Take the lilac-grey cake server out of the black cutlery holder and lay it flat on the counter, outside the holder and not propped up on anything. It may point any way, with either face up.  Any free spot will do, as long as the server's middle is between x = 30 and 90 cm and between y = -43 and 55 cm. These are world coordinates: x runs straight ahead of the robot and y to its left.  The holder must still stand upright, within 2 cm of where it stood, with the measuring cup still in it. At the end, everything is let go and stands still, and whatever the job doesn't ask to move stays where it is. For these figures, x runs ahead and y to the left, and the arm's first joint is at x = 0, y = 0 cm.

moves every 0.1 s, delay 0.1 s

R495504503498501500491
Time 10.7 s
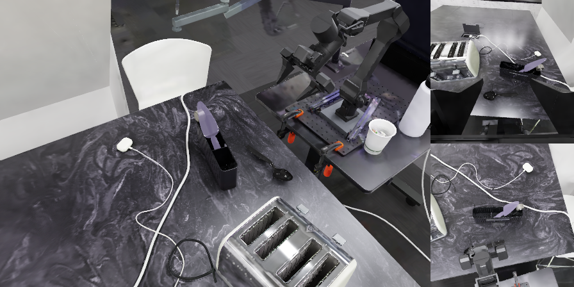C548 R555664451436565459445498584086

R490508506495503500491
R478517511489506500489
R469523515485508500500
R463529519483510500486
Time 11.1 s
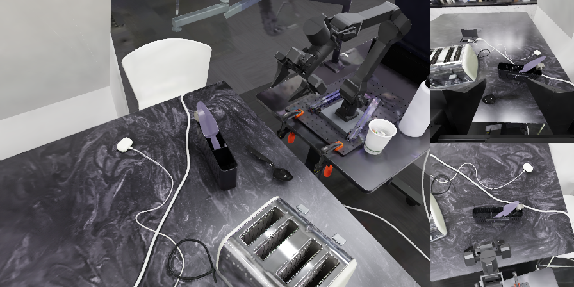C548 R547671455432560457452509587062

R461530520482510501500
R461531520481510501485
R461532520481510500500
R461532520481511500485
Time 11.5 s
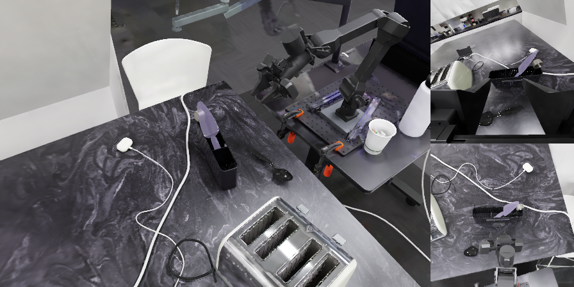C548 R532684463425547454465531588044

R461531521481511500500
R462529520482510500494
R464528519483509500507
R474521514488507500500
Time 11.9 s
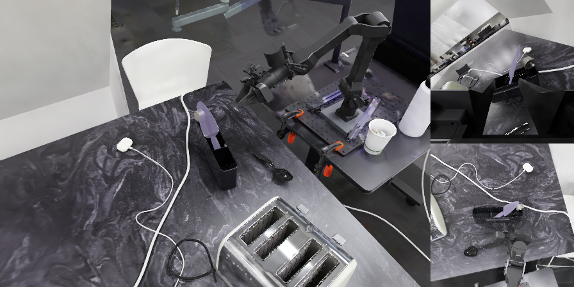C548 R516696472418535455478553582043

R483512509492505501500
R493505503496502500500
R498501502
hold
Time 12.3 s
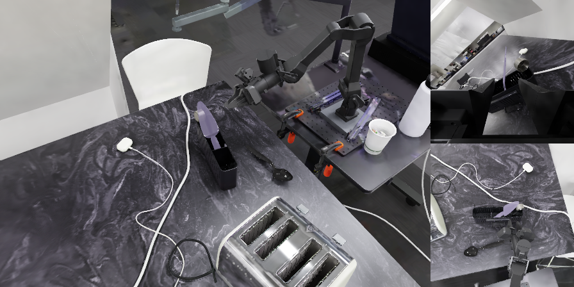C548 R512700474416532457482559579043

hold
hold
R493500495
R487500491501501500500
R473504485
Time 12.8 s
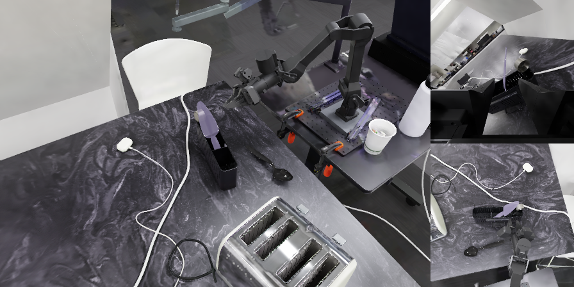C548 R510700472416532456481558579043

R464507480502502500500
R466508482
R473507486
R482506492
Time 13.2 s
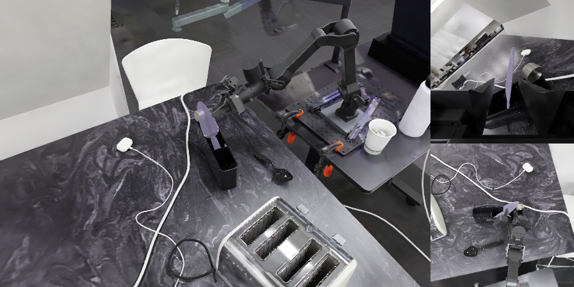C548 R497703465415533459483557581043

R488505495
R495503497500500500460
R498501499500500500460
R500501500500500499472
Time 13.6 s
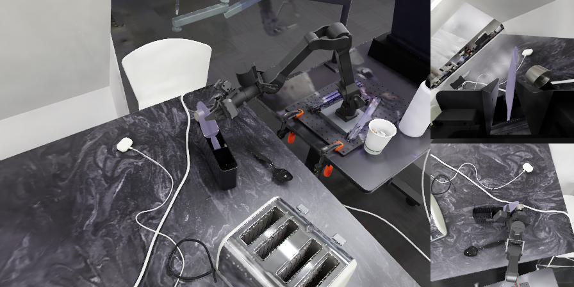C548 R494705464415533458483557581007

R500500500500500500493
hold
hold
hold
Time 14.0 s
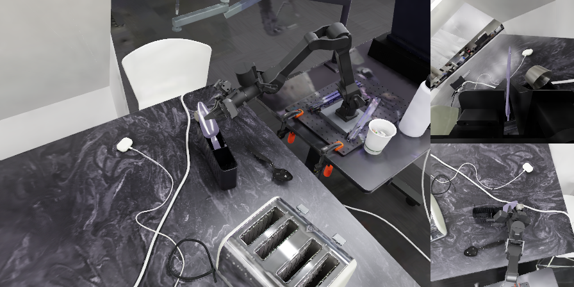C548 R494705464415533458483557580001

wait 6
R500496500
R500492500
R498480501
R497470503
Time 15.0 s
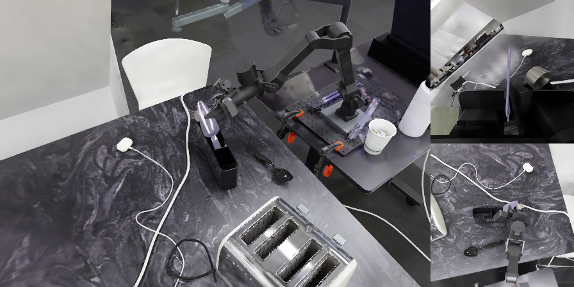C548 R494700464415534459483557581001

R493459509
R490453513
R488451516
R489451516
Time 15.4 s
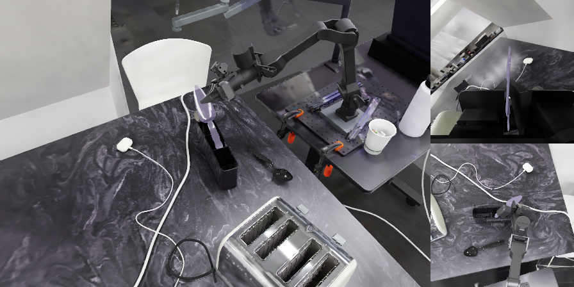C548 R489682469415533459484557580001

R492464511
R495476507
R498490503
R499496501
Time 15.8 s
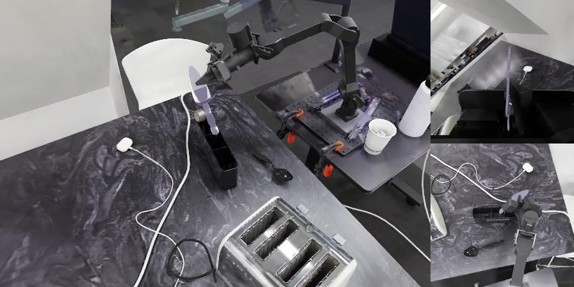C548 R488674472415533459484557580001

R500498499
hold
R503499504498501498499
R505500510497503495499
R511506524494508490499
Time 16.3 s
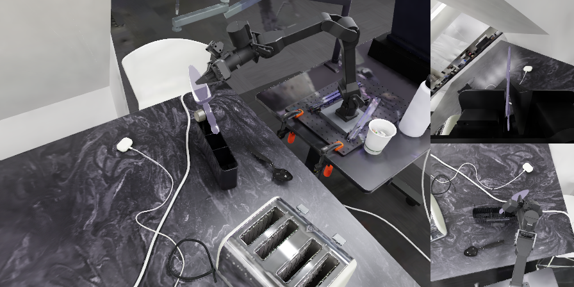C548 R489674474416535460486559580001

R515511535492512486499
R518524541490514483499
R518532544489515482499
R518543544489515482499
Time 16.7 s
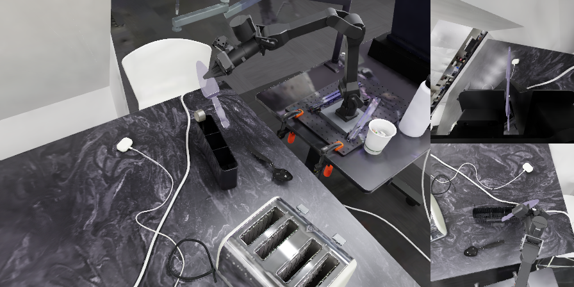C548 R496683489418549470515569571001

R519547543489515482499
R518551540489514482499
R517552539489515482499
R516555536489515482499
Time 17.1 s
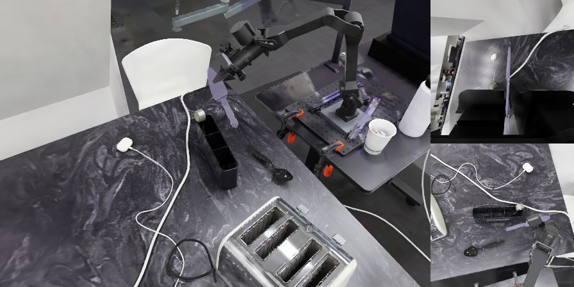C548 R505705507428566479549570551001

R516555534489515482499
R516553530489515482499
R516552526489515482499
R515545521490514483499
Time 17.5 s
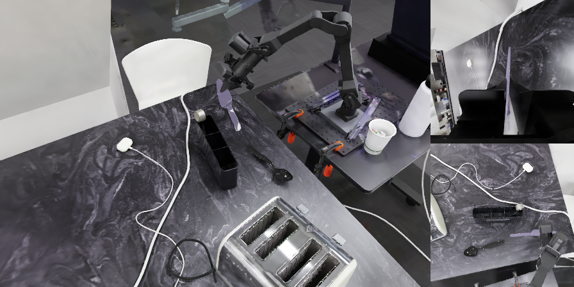C548 R511723517440578481571563531001

R513539516491512485499
R509527510493510489499
R507522507494508491499
R503515504496504495499
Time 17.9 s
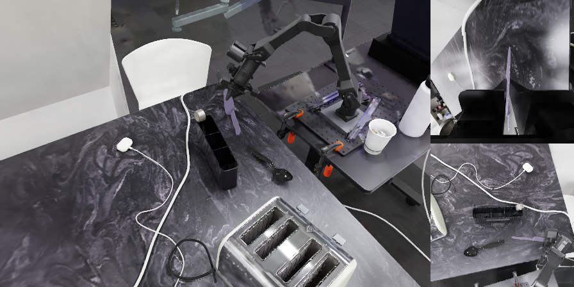C548 R516736522451585480585552513001

R501511502
R499504501
hold
hold
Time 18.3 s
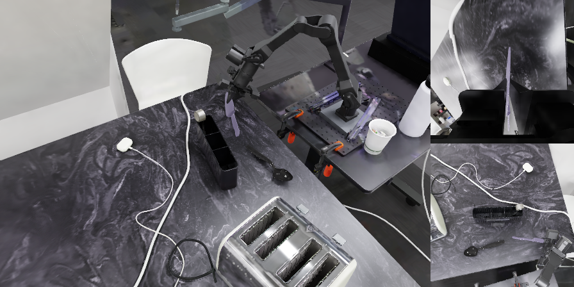C548 R516739522452586480586550511001

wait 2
R500500500500500500514
R500500500500500500510
R500500500500500500509
R500500501501500500495
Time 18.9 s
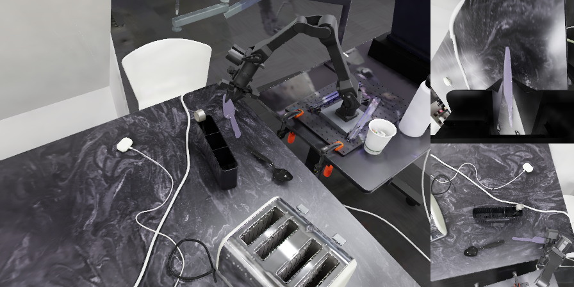C548 R516739522452586480586550511008

hold
hold
hold
hold
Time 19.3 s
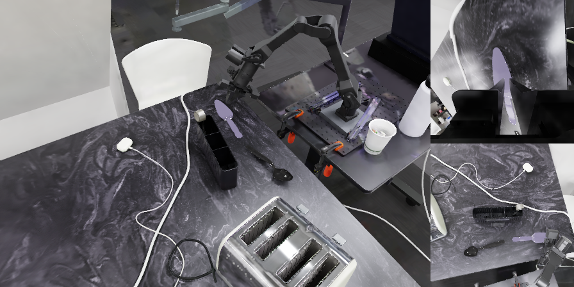C548 R516739522452586480586550512009

R505494501500500500509
R510490503500500500509
R520476505500500500530
R526464507500500500524
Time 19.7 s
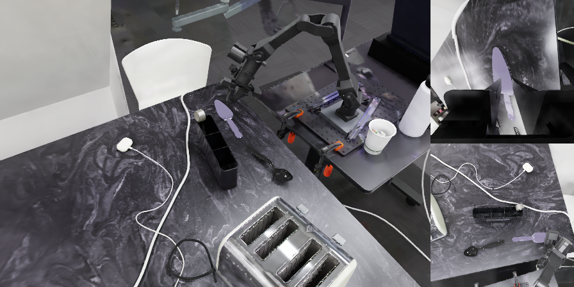C548 R520734523452586480586550512029

R529452505500500500540
R529449502500500500528
R521459502500500500532
R513472501500500500512
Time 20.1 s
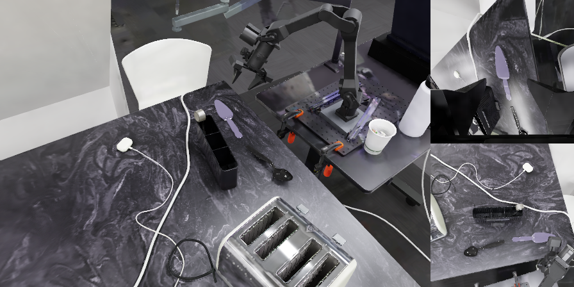C548 R530715525452585480585551512078

R506488500500500500507
R503497499
hold
hold
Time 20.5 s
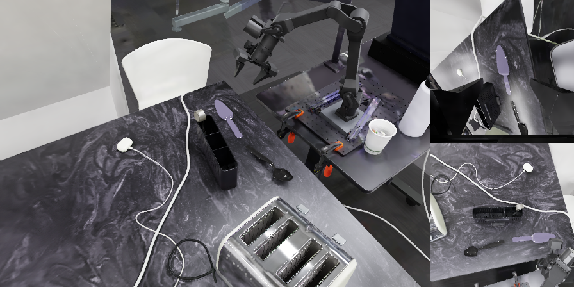C548 R531712525452586480586551511086

hold
hold
hold
hold
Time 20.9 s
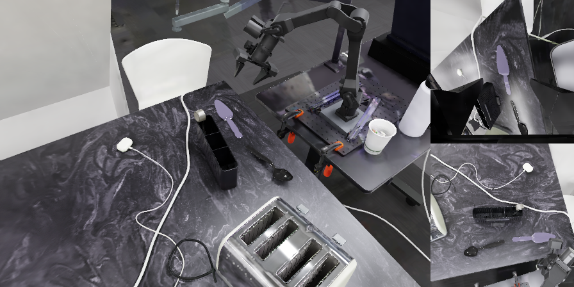C548 R531712525452585480585551512086

hold
hold
hold
hold
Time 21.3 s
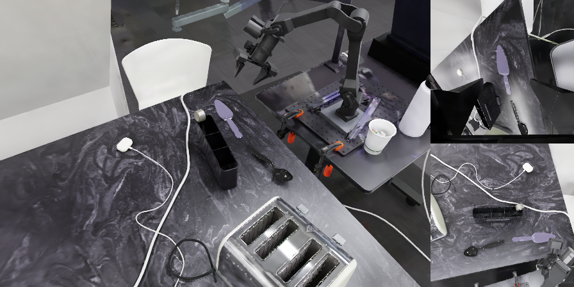C548 R531712525452586480586551511086

hold
hold
hold
hold
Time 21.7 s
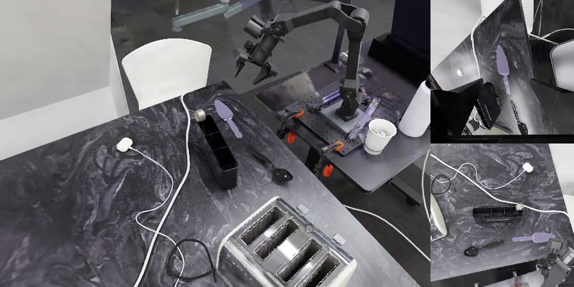C548 R531712525452586480586551511086

done
